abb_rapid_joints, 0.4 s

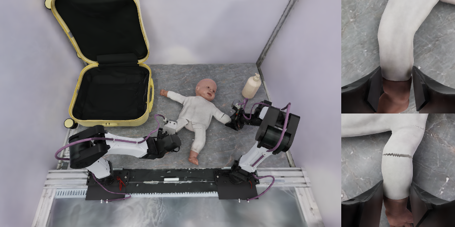R joints -28 98 46 -34 -58 -83, 294 -314 30, 42 74 -52, 86 -51 -3, 40. L joints -72 91 41 -5 -37 -41, 183 15 30, 71 -24 -66, -33 -95 0, 44. Camera -181 -8 937, 50 1 -86, 0 -100 -1
T_ROB_R: MoveAbsJ [-27.8,97.9,46.3,-34.1,-58.2,-82.9], vmax, fine, tool0;
T_ROB_R: g_MoveTo 39.7;
T_ROB_L: MoveAbsJ [-71.7,91.2,40.6,-4.8,-37.0,-40.8], vmax, fine, tool0;
T_ROB_L: g_MoveTo 43.7;

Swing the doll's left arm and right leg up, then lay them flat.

T_ROB_R: MoveAbsJ [-27.6,98.3,45.8,-31.7,-56.1,-83.7], vmax, fine, tool0;
T_ROB_R: g_MoveTo 31.9;
T_ROB_L: MoveAbsJ [-71.6,90.9,41.0,-6.4,-36.4,-40.9], vmax, fine, tool0;
T_ROB_L: g_MoveTo 33.9;
